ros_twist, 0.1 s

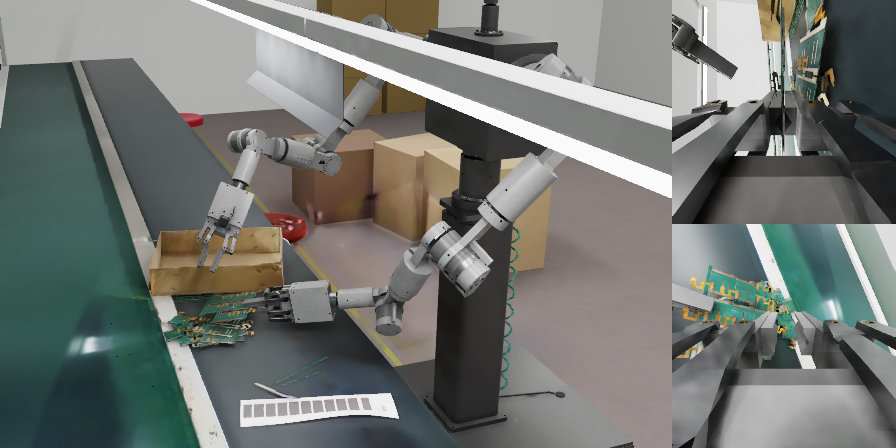R 615 -133 150, 50 41 -77, 86 -37 36, 20. L 532 -47 61, 85 -49 -16, -14 8 -99, 2. Camera 934 1677 917, -32 -88 -34, -94 34 0

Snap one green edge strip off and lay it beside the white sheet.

right_twist: {linear: {x: -0.080, y: -0.058, z: 0.141}, angular: {x: 0.00, y: 0.00, z: 0.00}}
right_gripper: {position: 0.020}
left_twist: {linear: {x: -0.082, y: 0.033, z: 0.094}, angular: {x: -0.04, y: -0.13, z: -0.01}}
left_gripper: {position: 0.000}
